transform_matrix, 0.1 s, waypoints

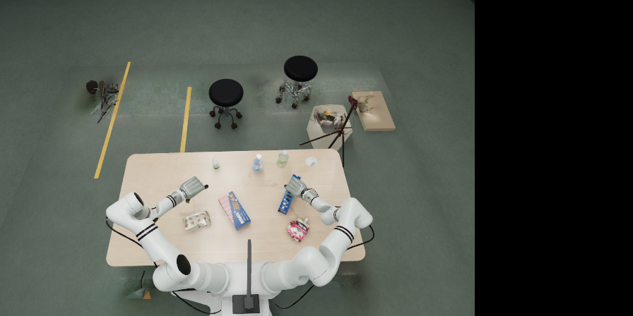R 436 -315 136, -6 -16 -99, 69 71 -16, 86, tips -27 83 131, -33 157 133, -37 89 85, -45 91 64, -61 91 54. L 389 221 237, 0 0 -100, 65 -76 0, 98, tips -5 74 135, 5 163 135, 16 87 86, 30 90 69, 48 90 62. Camera -90 31 1440, 50 -2 -87, -2 -100 0
right matrix: -0.721 0.691 -0.055 0.436 0.690 0.706 -0.163 -0.315 -0.074 -0.155 -0.985 0.136; gripper: 0.086; thumb: -0.027 0.083 0.131; index: -0.033 0.157 0.133; middle: -0.037 0.089 0.085; ring: -0.045 0.091 0.064; little: -0.061 0.091 0.054
left matrix: 0.761 0.649 -0.003 0.389 0.649 -0.761 0.001 0.221 -0.002 -0.003 -1.000 0.237; gripper: 0.098; thumb: -0.005 0.074 0.135; index: 0.005 0.163 0.135; middle: 0.016 0.087 0.086; ring: 0.030 0.090 0.069; little: 0.048 0.090 0.062

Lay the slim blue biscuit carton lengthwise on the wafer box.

right matrix: -0.751 0.658 -0.050 0.442 0.651 0.726 -0.222 -0.307 -0.110 -0.199 -0.974 0.125; gripper: 0.085
left matrix: 0.763 0.646 -0.004 0.389 0.646 -0.763 -0.001 0.221 -0.004 -0.002 -1.000 0.237; gripper: 0.103; thumb: -0.005 0.075 0.135; index: 0.005 0.162 0.135
